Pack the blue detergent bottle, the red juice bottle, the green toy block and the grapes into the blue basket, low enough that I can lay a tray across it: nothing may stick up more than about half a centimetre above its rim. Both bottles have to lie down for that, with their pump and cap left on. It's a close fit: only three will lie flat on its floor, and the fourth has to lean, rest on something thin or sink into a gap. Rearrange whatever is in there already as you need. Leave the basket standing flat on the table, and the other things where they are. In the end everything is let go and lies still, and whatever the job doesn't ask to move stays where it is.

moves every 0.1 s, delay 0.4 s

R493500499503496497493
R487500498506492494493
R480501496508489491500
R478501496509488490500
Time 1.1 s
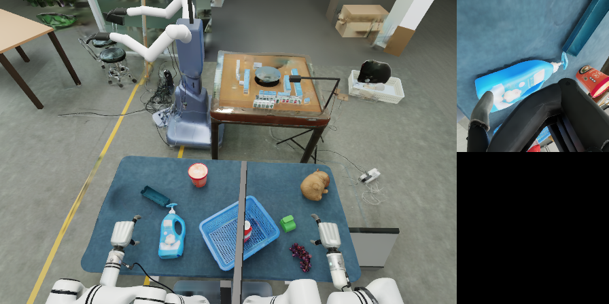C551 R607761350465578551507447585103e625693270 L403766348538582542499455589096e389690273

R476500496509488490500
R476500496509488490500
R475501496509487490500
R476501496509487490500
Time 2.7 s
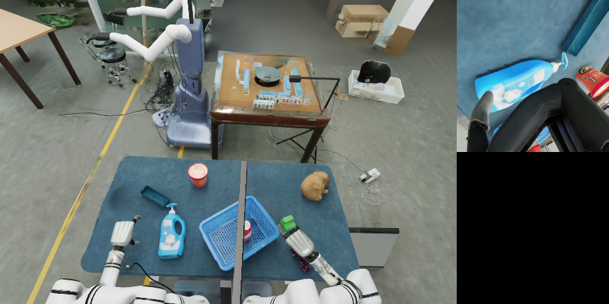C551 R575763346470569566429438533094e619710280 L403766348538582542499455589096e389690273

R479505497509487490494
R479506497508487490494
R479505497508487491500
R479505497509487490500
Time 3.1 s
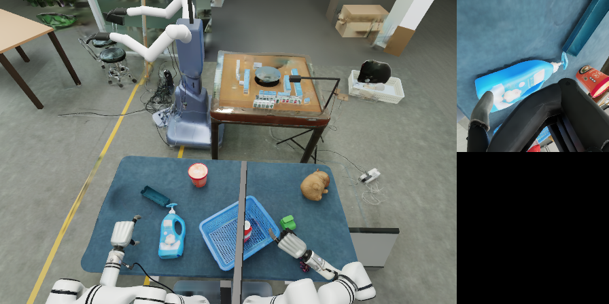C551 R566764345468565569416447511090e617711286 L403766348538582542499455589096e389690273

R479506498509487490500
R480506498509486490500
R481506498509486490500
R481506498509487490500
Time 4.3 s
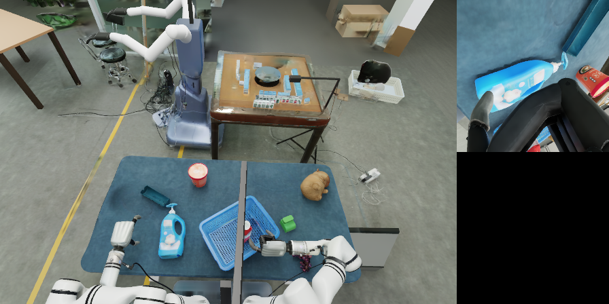C551 R544769344456554571412490453084e609704305 L403766348538582542499455589096e389690273

R494502499503495496500
R493501499503495496500
R493502499504495496500
R495502499503496497500
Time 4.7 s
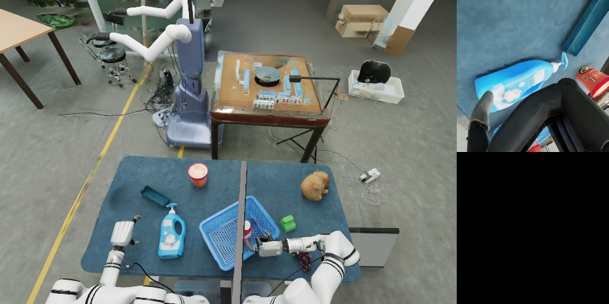C551 R540770344454553571416499446084e607701309 L403766348538582542499455589096e389690273

R498501500
hold
hold
hold
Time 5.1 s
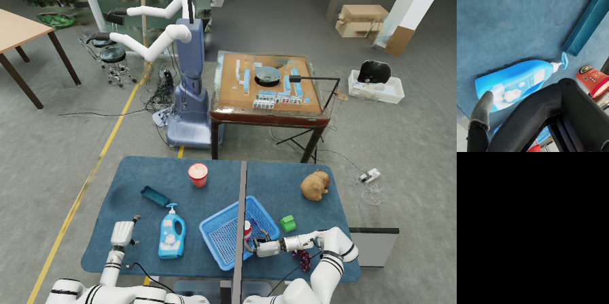C551 R538771344452552571420506441084e605698311 L403766348538582542499455589096e389690273

R494507507
R488513515
R485513518
R485511517
R488508513
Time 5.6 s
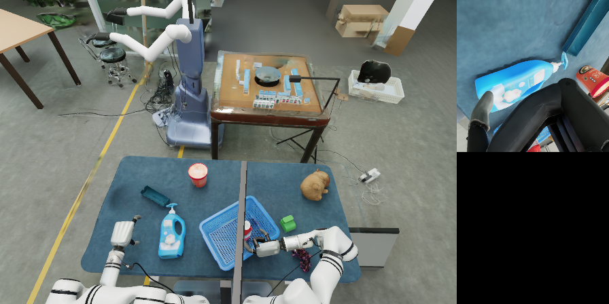C551 R537772344452552570420508440084e604699312 L403766348538582542499455589096e389690273

R490506509
R494503505500500501460
R497500502500500501460
R499499501500500501460
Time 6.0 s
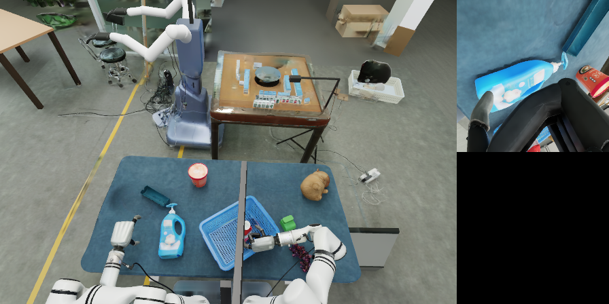C551 R533777350452553570420508440084e599705314 L403766348538582542499455589096e389690273

R499499501500500500460
R499499500500500500460
R499499500500500500460
R499493500
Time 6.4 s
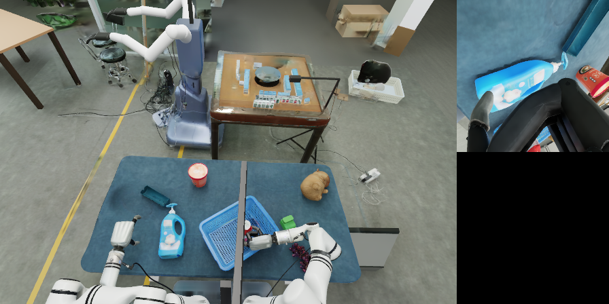C551 R531779353452552570420508440052e596709315 L403766348538582542499455589096e389690273

R499487500
R500473501
R500463502
R500473504
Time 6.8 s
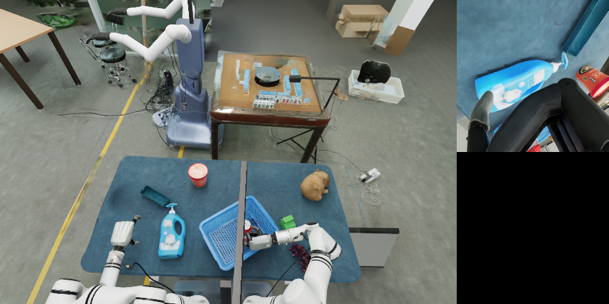C551 R531778353452553570420508440052e597708315 L403766348538582542499455589096e389690273

R500490503
hold
R499498500
R499498501
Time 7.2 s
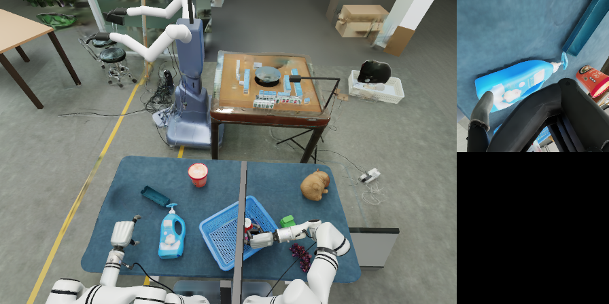C551 R531769352452553570421508440052e600698316 L403766348538582542499455589096e389690273

R499498501
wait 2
R496500502495504501490
R493501504490508501490
R492503506487511500490
R492504507486512500490
R492504507485513500490
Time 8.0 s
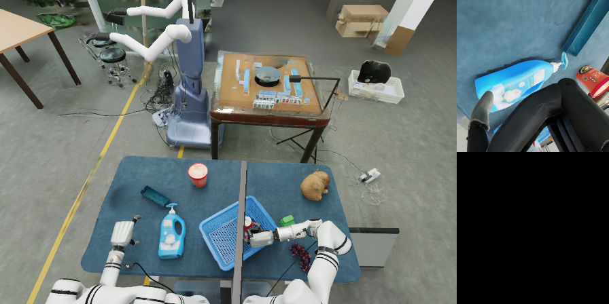C551 R531768353453554570420507441052e600696316 L403766348538582542499455589096e389690273

R493504506485513499490
R493504506486512499490
R493505505486512500490
R494506504485512500490
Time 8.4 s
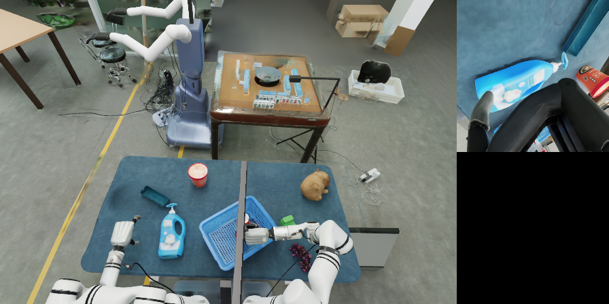C551 R528769355461564566413497451052e601694316 L403766348538582542499455589096e389690273

R495506503485512500490
R495506503486512499490
R495506502485512500490
R496506501485512500490
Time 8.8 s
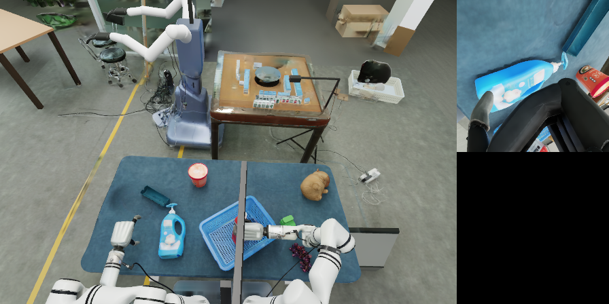C551 R525770357472578556406488469052e601691316 L403766348538582542499455589096e389690273

R497506501485512500490
R498507499485512500490
R499507499485512500490
R499508497485512500490
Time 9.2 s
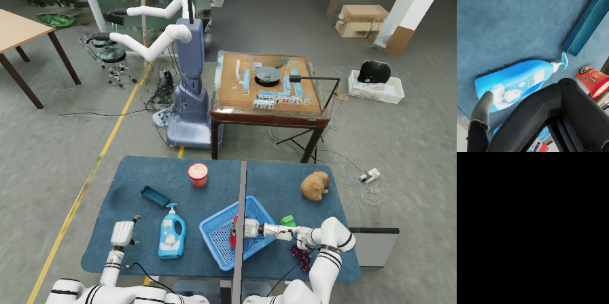C551 R523773358481590540402482492052e601689317 L403766348538582542499455589096e389690273

R500507497485512500490
R501507495485513500490
R501507496485513499490
R502508494484512500490
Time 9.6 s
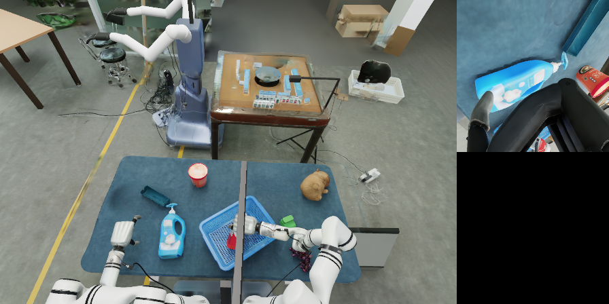C551 R522776357486596523402482513052e601687317 L403766348538582542499455589096e389690273

R503508494485512500490
R503508492485512500490
R503508490484513500490
R504509490485513500490
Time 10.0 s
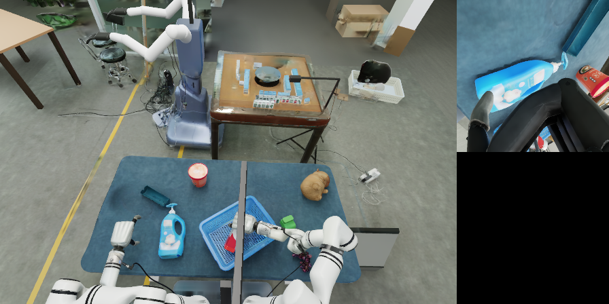C551 R522779356488599504407487534052e601686316 L403766348538582542499455589096e389690273

R504509490485513501490
R504510489484512501490
R504510489484512501490
R504510489485512500490
